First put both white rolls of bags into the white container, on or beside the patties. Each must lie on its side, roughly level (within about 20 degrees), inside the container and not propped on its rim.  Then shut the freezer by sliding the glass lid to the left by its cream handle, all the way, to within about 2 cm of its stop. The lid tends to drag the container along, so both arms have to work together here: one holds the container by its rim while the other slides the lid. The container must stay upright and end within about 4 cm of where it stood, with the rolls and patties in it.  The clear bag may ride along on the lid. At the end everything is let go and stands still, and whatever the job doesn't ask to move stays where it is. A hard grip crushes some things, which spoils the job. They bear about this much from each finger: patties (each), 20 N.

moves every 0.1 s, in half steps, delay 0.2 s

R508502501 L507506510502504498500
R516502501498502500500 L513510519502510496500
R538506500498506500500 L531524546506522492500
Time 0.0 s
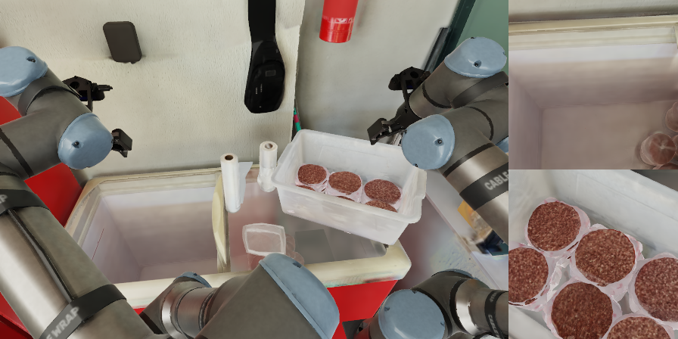C541 R589614407495588547599499513088 L411610388494588547600501509088

R556508502496508500500 L544536567509532491500
R584510501494512502500 L568554600513548485500
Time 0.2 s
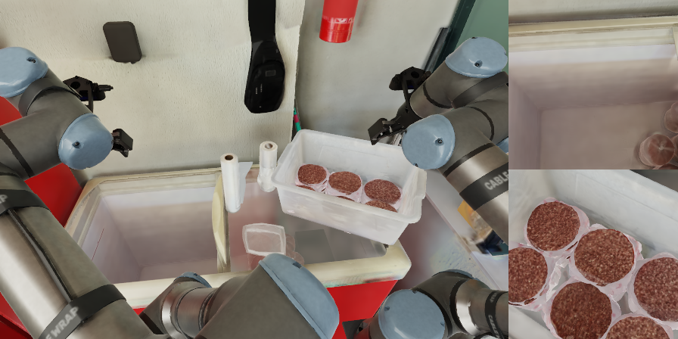C541 R590614407495588546599499513088 L412611388496588548600501508088

R606512501492514501500 L584568626517560481500
R626514502492516501500 L601582645519572477500
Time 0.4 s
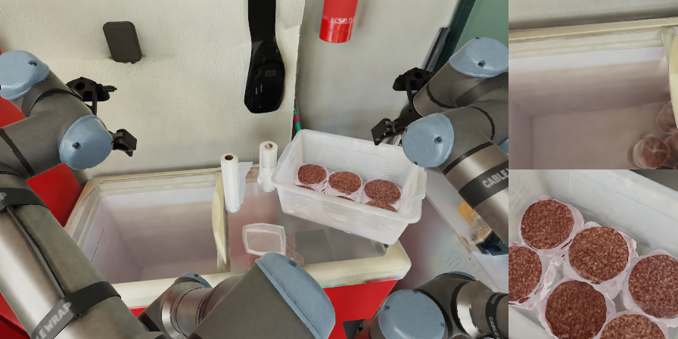C541 R594614407496589546599499511088 L415613393502587550600498499088

R638516501490518501500 L612590657522580475500
R644518501490518501500 L618598662524586473500
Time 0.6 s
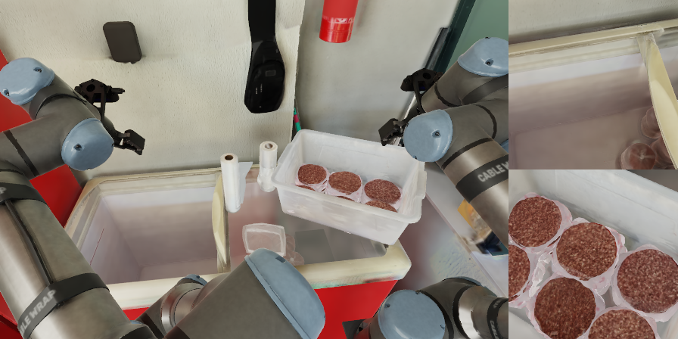C541 R599615407497589545600499509088 L419616399509585552599495490088

R648518501490520501500 L622604664526590472500
R650520501490520501500 L624610662528594470500
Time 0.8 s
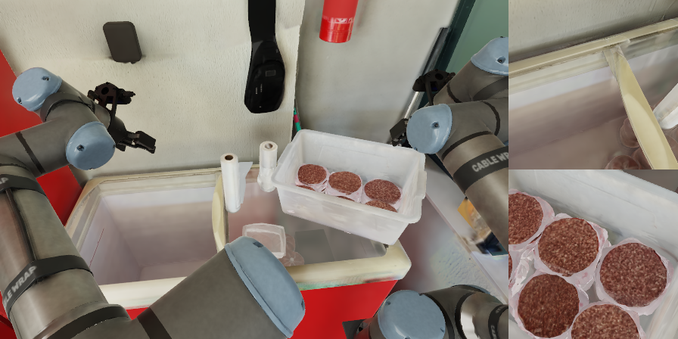C541 R609616407499591542600500504088 L427623411526581552595490469088

R652520500490520501500 L624612660528594470500
R652520500490520501500 L624612660528596470500
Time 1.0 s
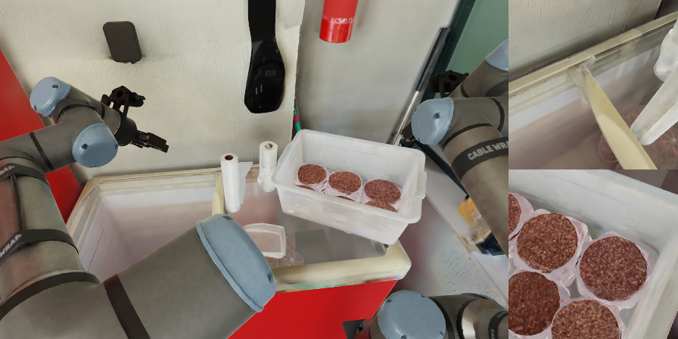C541 R616617407500591541600500501088 L432628419537578551589487455088

R654520500490520501500 L624614660528596470500
R650518499490520501500 L626616656528596470500
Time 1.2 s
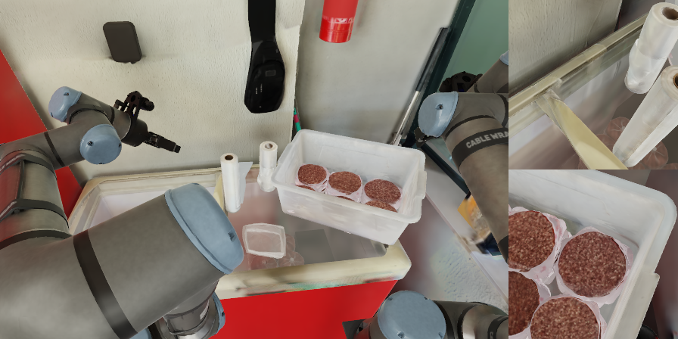C541 R627619407502592538600500496088 L441636431555571545573485434088

R648518501490520501500 L629616654528594470500
R634516500490518501500 L635616641528590470500
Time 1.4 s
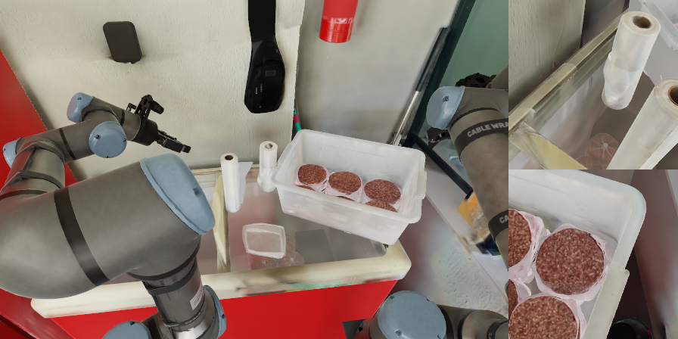C541 R636620407503593536600500491088 L449643440567565536557485419088

R620514500492516501500 L644616631526588472500
R594512500492512501500 L653614612524582473500
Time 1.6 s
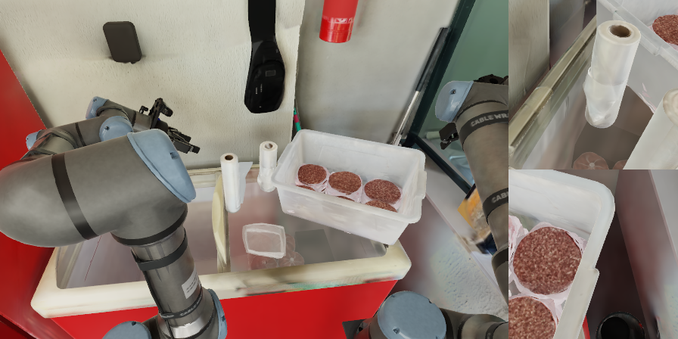C541 R643621407504594534599500488088 L454648447575560528544486411088

R572510499494510500500 L662610596522576475500
R546506499496506500500 L654600576517564477500
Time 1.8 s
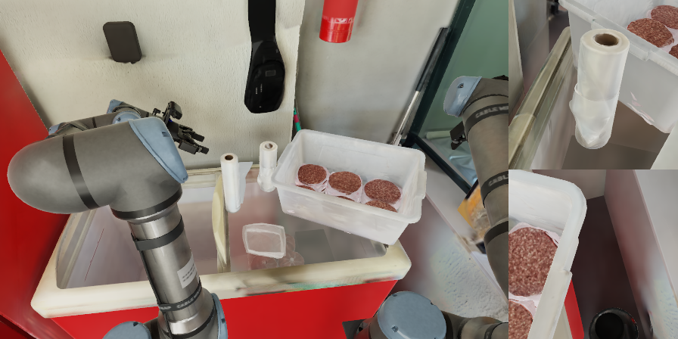C541 R652622407505595532599500484088 L465656458584553513521490403088

R528504500 L645588559515556481500
R516502501 L616570541511542485500
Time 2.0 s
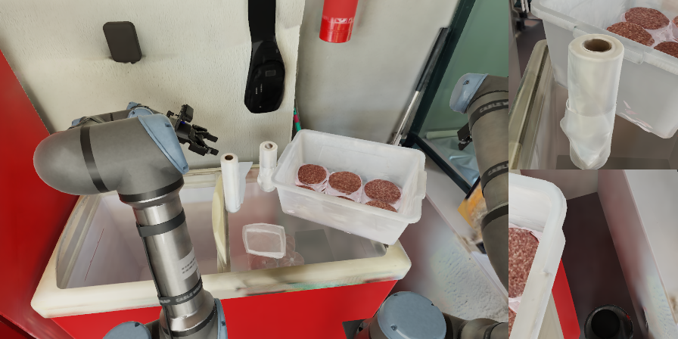C541 R655622407505595531599500483088 L472661462587549504509493401088

R508502501 L592554530509532489500
R504500500 L561534518506520492500
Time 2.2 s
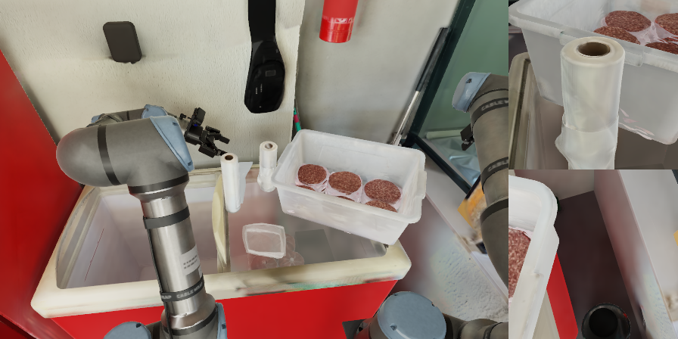C541 R657622407506595531598500482088 L481667466589546495497496400088

L537522510504512496500
L520512505502506498500
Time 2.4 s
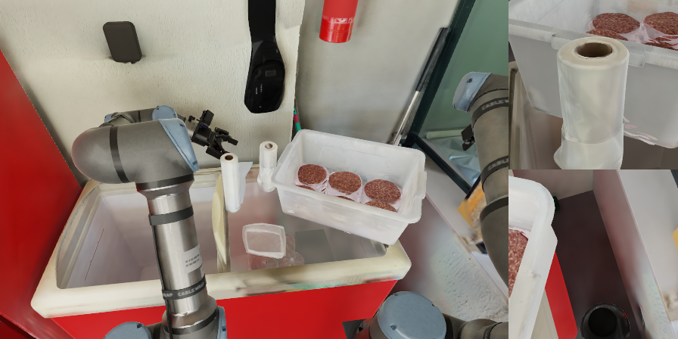C541 R657623407506595530598500482088 L488671468590543488488499401088

L510506503
L504504502
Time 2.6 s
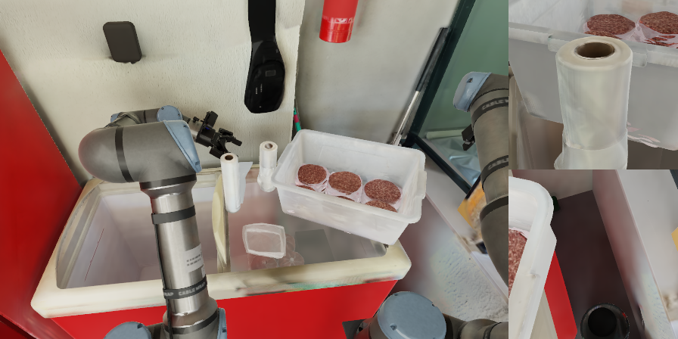C541 R658623407506595530598500482088 L489671468590543487486499401088

hold
hold
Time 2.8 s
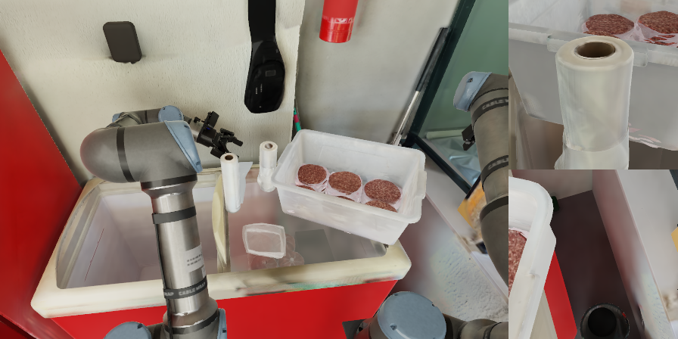C541 R658623407506595530598500482088 L490672469590542487485500401088

hold
hold
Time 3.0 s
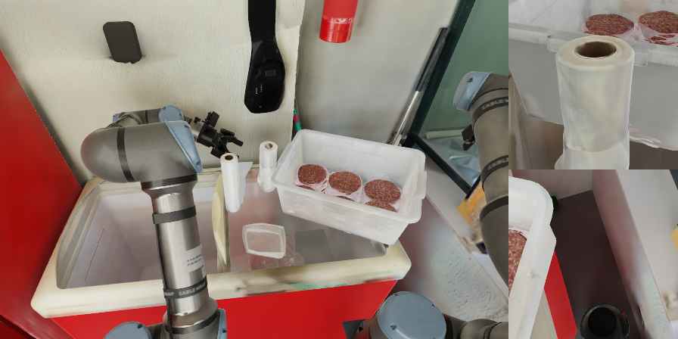C541 R658623407506595530598500482088 L490672469590542487485500401088

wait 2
L512504499
L524510498
L554526495
L581538491
